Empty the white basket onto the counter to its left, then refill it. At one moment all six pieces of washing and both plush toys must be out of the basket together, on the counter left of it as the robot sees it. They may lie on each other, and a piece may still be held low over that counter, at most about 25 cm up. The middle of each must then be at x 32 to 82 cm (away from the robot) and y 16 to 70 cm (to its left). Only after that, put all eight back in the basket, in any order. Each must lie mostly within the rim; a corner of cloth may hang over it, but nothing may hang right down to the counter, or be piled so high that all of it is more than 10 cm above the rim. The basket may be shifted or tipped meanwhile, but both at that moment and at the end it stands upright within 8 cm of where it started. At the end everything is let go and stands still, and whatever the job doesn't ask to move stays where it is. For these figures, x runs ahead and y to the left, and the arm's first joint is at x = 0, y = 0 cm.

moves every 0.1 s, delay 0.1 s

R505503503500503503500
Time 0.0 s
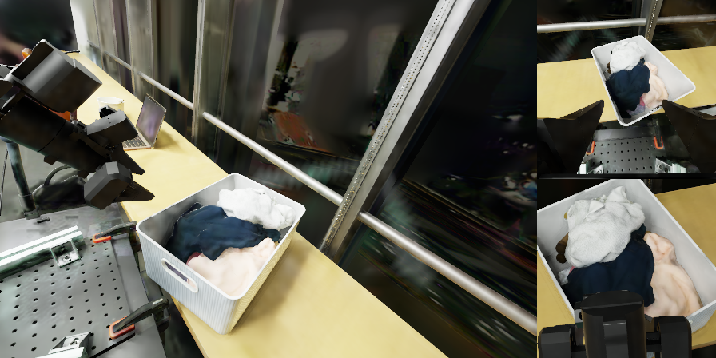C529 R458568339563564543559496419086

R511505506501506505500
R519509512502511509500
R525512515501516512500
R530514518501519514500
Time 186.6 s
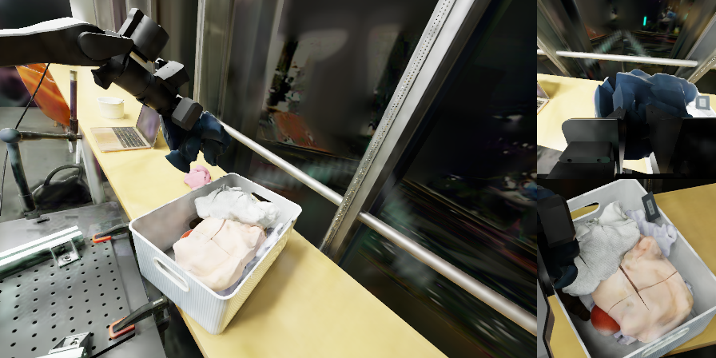C529 R467550387551556565579499439014

R539503454495511502490
R539504453496511503490
R539504453496511503490
R536512456494510504490
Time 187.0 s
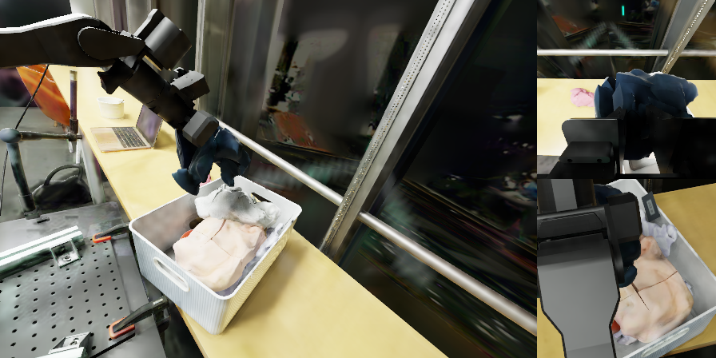C529 R482551367558562553569498427014

R533518458493509506490
R523532470491507510490
R514542479491505512490
R504550490490502513490
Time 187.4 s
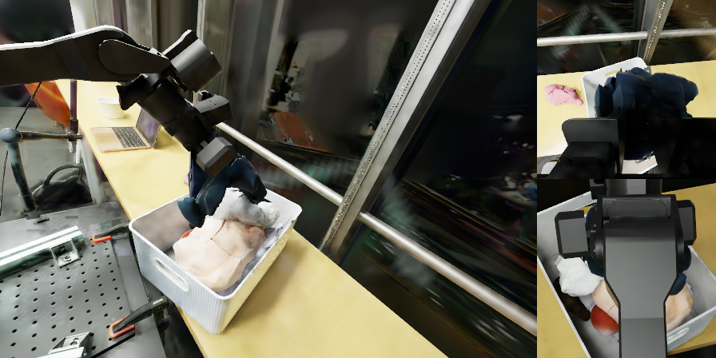C529 R491562353555574539561497421014

R500552494490500514490
R498548497492500513490
R498544499494500511490
R500537501496500507490
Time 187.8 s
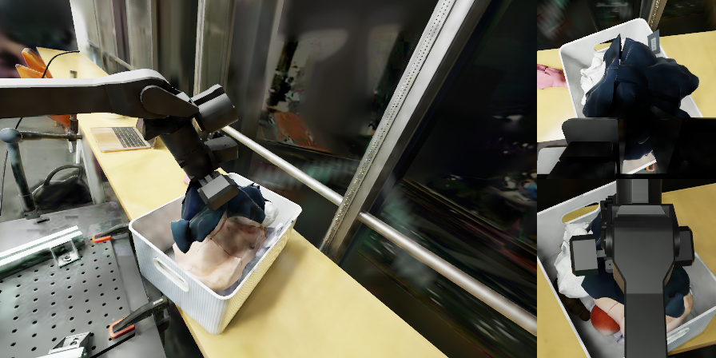C529 R490582351541586530562498421014

R501533501497500504490
R502528502
R503526502
R501516501500500500540
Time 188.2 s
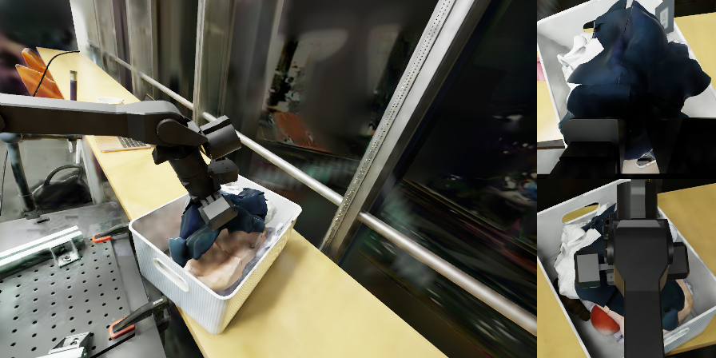C529 R491593351539588528562498421013

R500506501500500500540
R500500501500500501540
R499500501500500501520
hold
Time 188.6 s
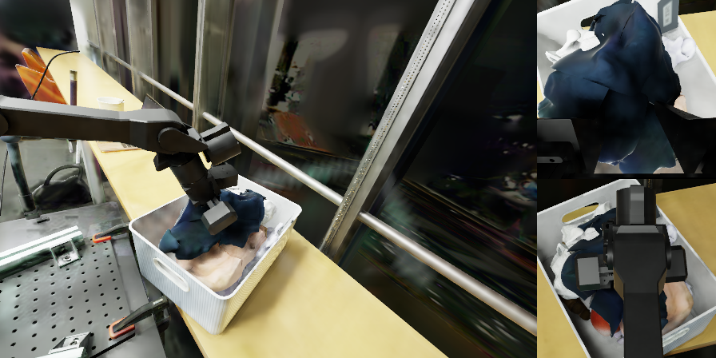C529 R491594352538588528562499421059

R499503500
hold
hold
hold
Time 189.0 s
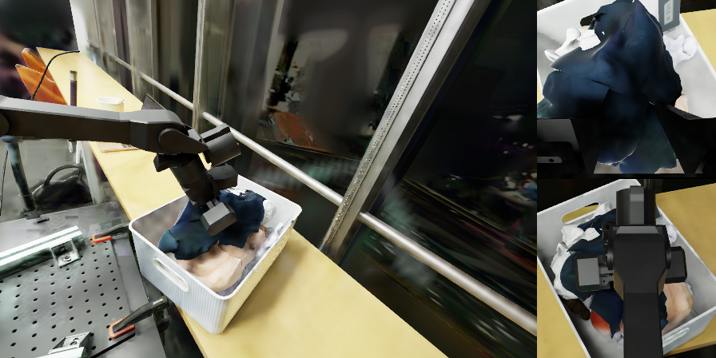C529 R491595351538588528562499421059

hold
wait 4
R497488498
R492478495
R489468490
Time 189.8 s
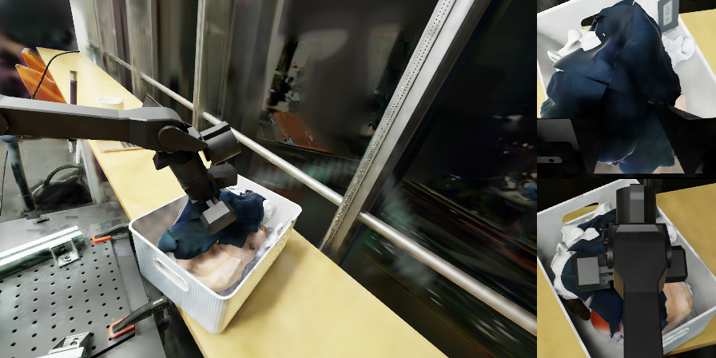C529 R490591351538588528562499421059

R487462489
R483462497501498498525
R479465505502497498525
R476484528504494497513
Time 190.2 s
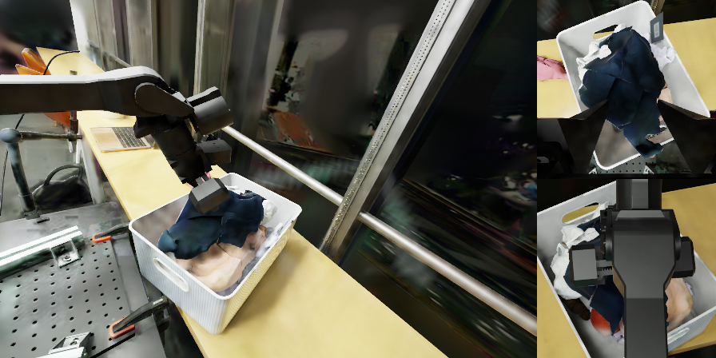C529 R484576350539587530563499422087

R474502547507491495500
R473515559508490495500
R472517561508490495500
R473516560508490494500
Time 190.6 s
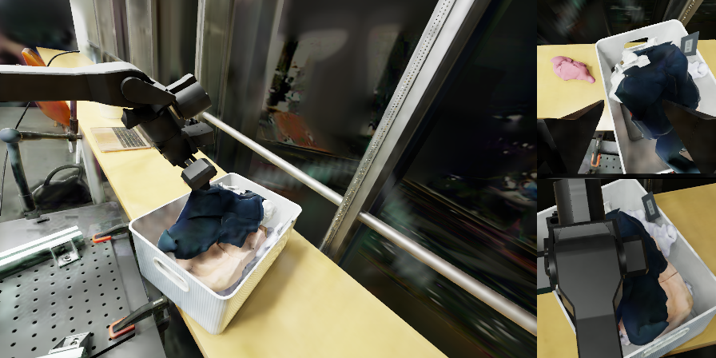C529 R473579372539581544573502431085

R473517561508490494500
R473519560507490494500
R473519560507490494500
R474521560508490495500
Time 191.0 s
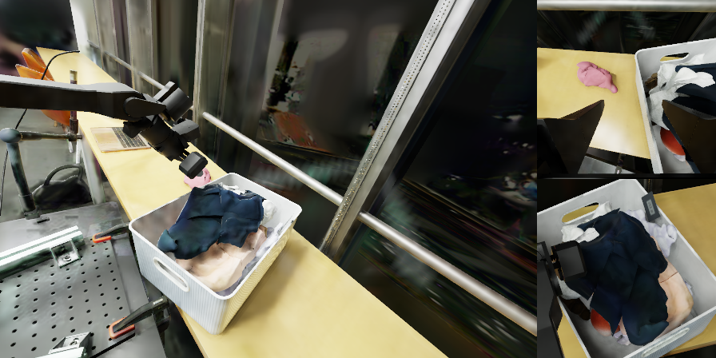C529 R462586397539572557582501443085

R473522560508490495500
R473522560508490494500
R475523558507491494500
R475522556507491495500
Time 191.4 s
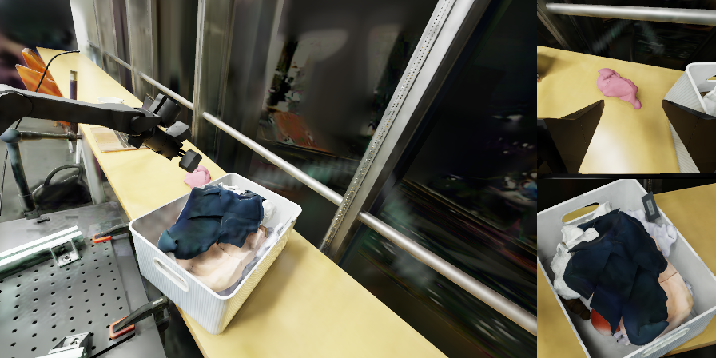C529 R452596422535562570589501455085

R477520553507491495500
R482516540505493496500
R487513529503495497500
R495505513502498499500
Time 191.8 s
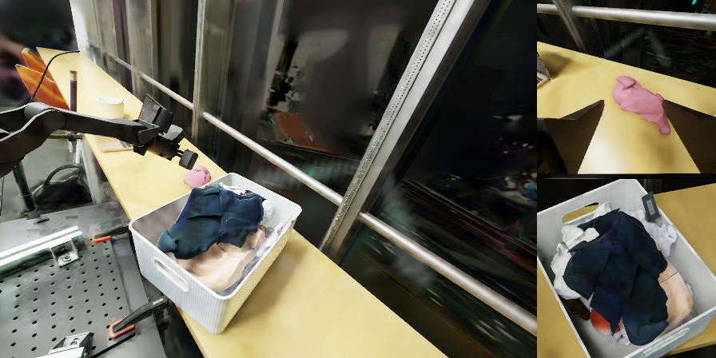C529 R444603440530555577593499464085

R498502504
hold
hold
hold
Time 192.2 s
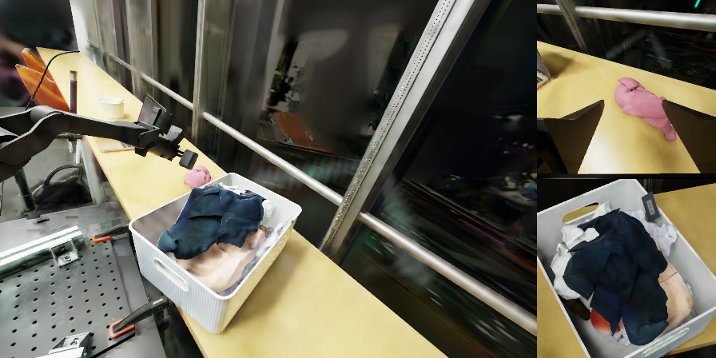C529 R444603441530555578594498465085

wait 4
R508503493496502501500
R517508486492505503500
R527511476487509506500
R533514470484512507500
R527511474487510506500
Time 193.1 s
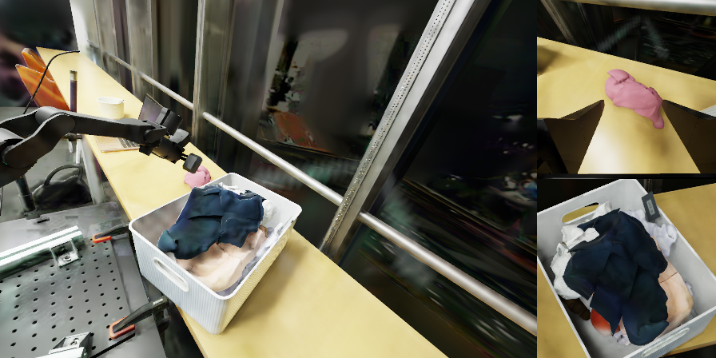C529 R453607431534568565589499455085

R520508481490507504500
R509504492495503502500
R503502497
hold
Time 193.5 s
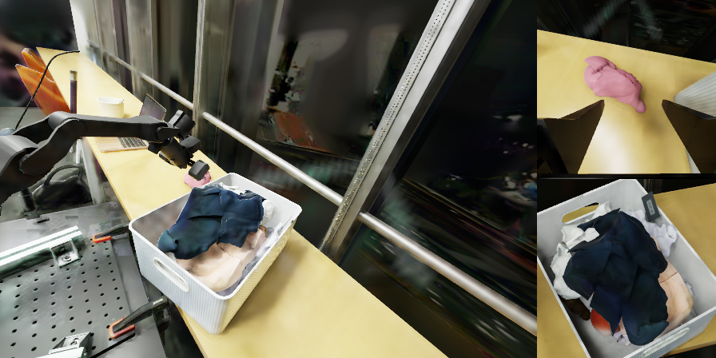C529 R458609426535575556586498450085

hold
hold
hold
R499502503499495498500
R499504505499491495500
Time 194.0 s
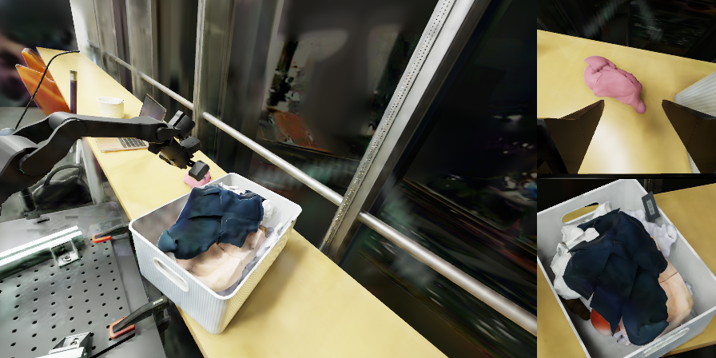C529 R458610426535575556587497450085

R500508508499484490500
R500512510498479486500
R499514512497476485500
R499514513497475485500
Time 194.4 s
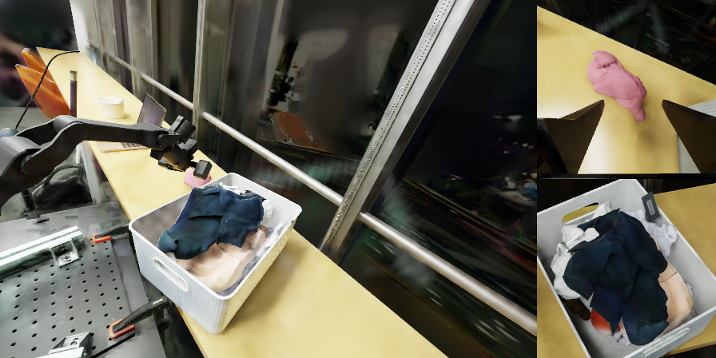C529 R458613431530571564595481476085

R500516513498478486500
R501518513498482488500
R502521512499489493500
R503523512499493496500
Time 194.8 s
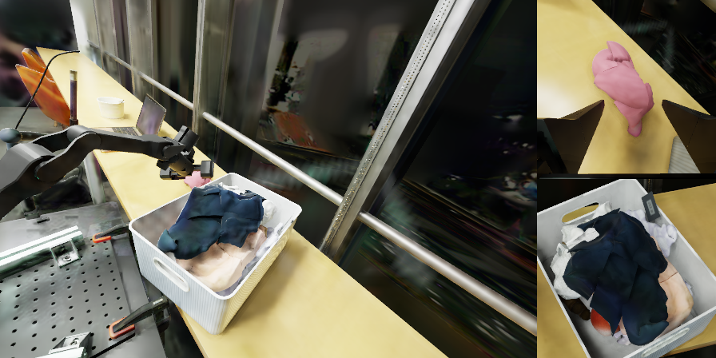C529 R458620437523569569594466502085

R503524511500497498500
R503525511
R503523510
R502521509
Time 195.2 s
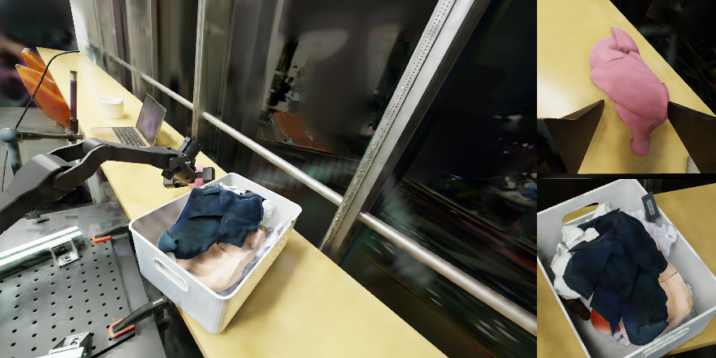C529 R459630441522569569594465505085

R502512505500500500460
R501504501500500500460
R500502500500500500460
R500501500500500500460
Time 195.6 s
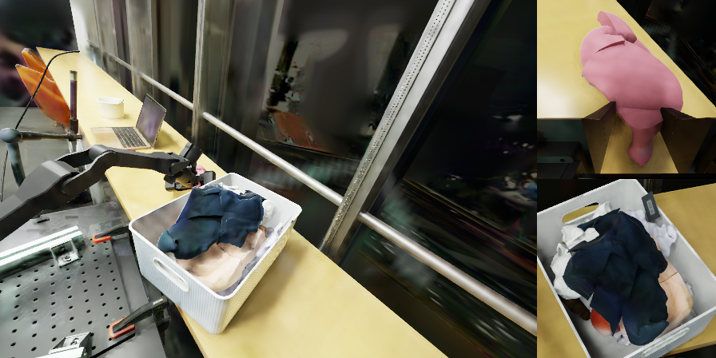C529 R460632443522568570594465504028

R500501500500500500472
R500500500500500500480
R500502499500500501483
R500500500500500500483
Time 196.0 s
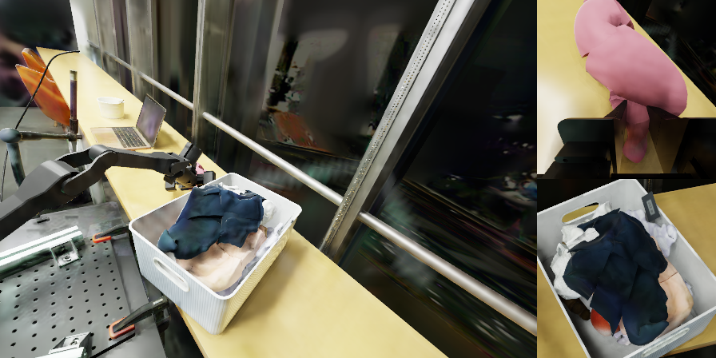C529 R460632443522568570594465505018

R500501500500500500483
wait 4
R499492500
R498485500
R499480499
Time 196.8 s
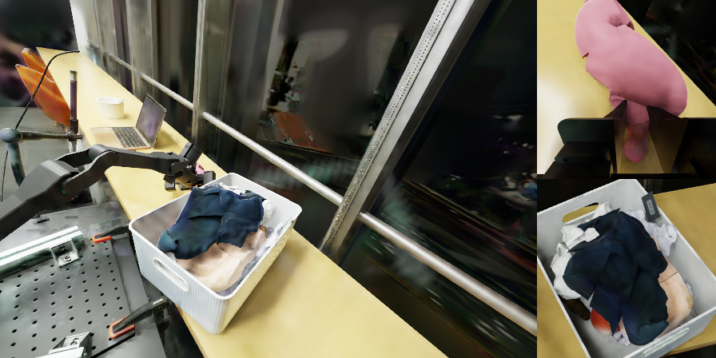C529 R459631442522569569594466505018

R499478500502500499490
R498480499
R496481497
R493473494502500499490
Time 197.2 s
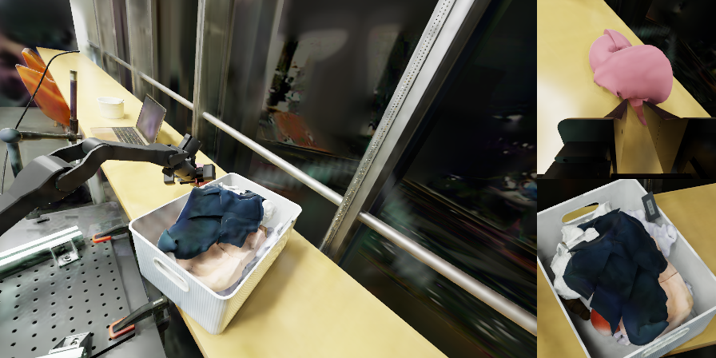C529 R458623442522568570594465504018

R490466492
R486456490503500499490
R483449487504500499490
R483447486504501499490
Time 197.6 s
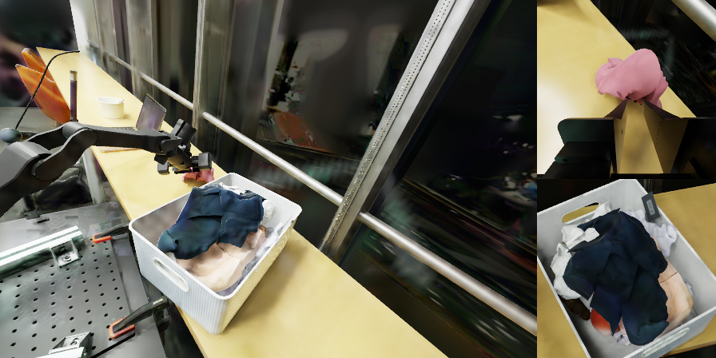C529 R453607438523565573593464503018

R482447486503501499490
R482447486503500498490
R482446486504500498490
R481447486504500499490
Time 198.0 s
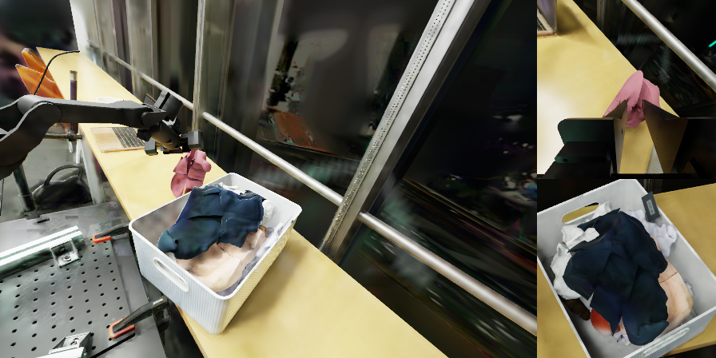C529 R446586433524561575592462501018

R481446486503500499490
R482448486503500499490
R484450486503500499490
R487463490
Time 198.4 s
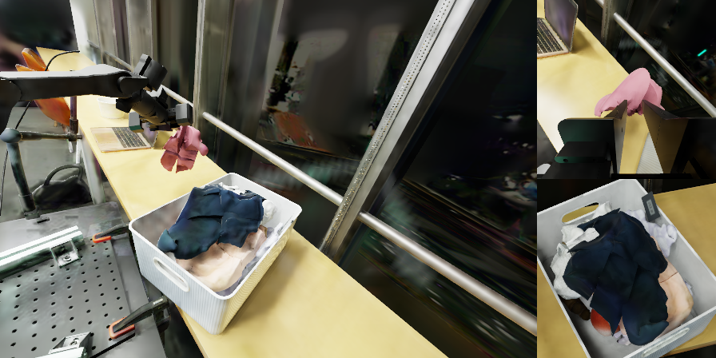C529 R438565428525558578592461500018

R491472493502500499490
R496488497
R500496499
R500498500
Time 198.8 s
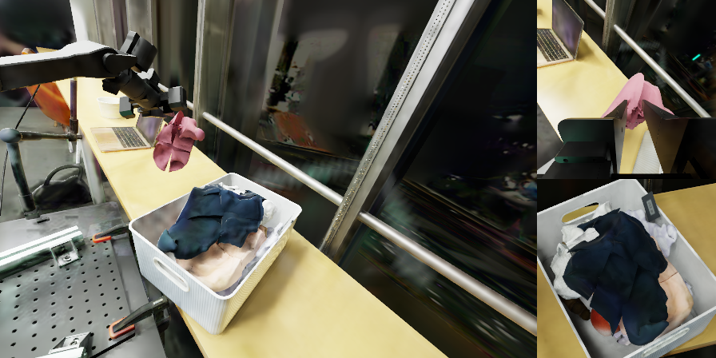C529 R436559427525557578592460500018

hold
hold
hold
hold
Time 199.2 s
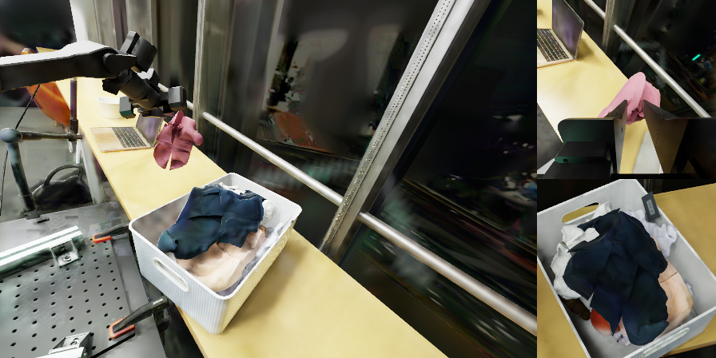C529 R436559427525557578592460500018

hold
hold
hold
hold
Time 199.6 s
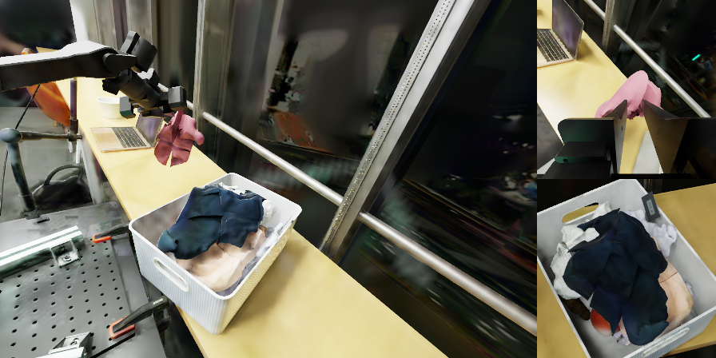C529 R436558427525557578592460500018

hold
hold
hold
hold
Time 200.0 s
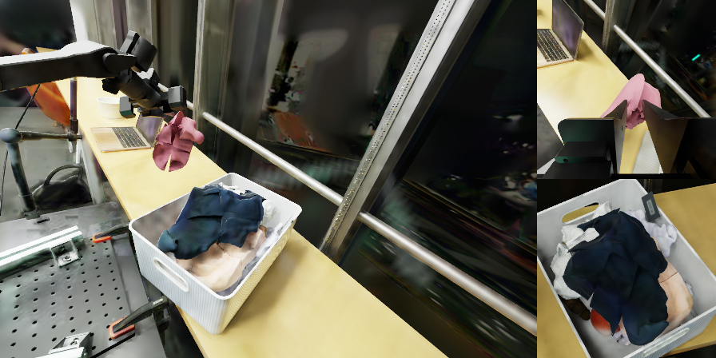C529 R436558427525557578592460500018

hold
hold
hold
hold
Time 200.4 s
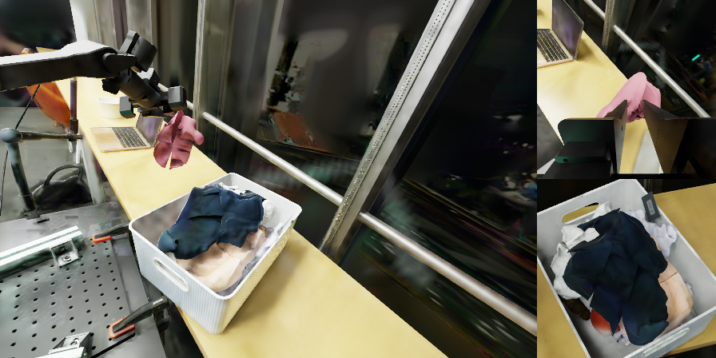C529 R436558427525557578592460499018

hold
hold
hold
hold
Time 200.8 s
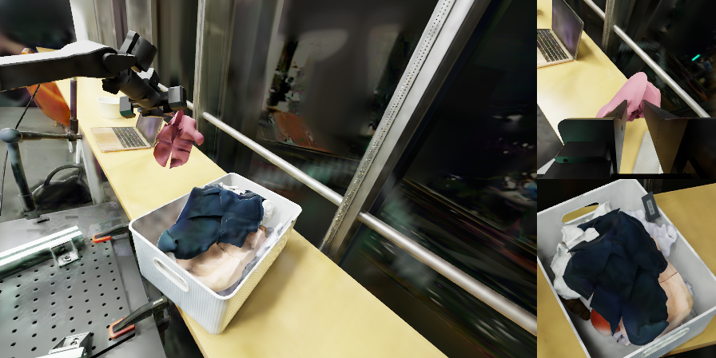C529 R436558427525557578592460499018

hold
hold
hold
hold
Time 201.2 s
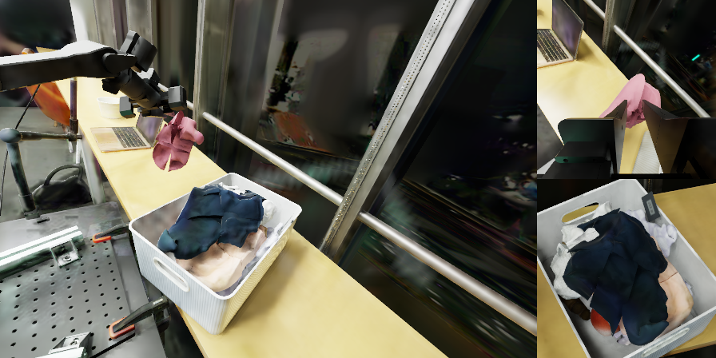C529 R436558427525557578592460499018

hold
hold
hold
hold
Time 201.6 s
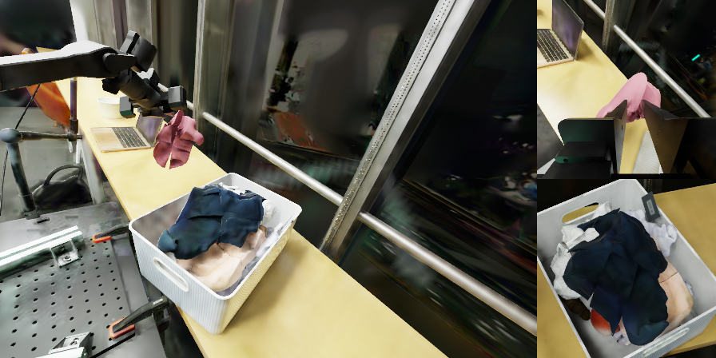C529 R436558427525557578592460500018

hold
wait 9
R505495491501502500490
R509490482501504501490
R517482469502508502490
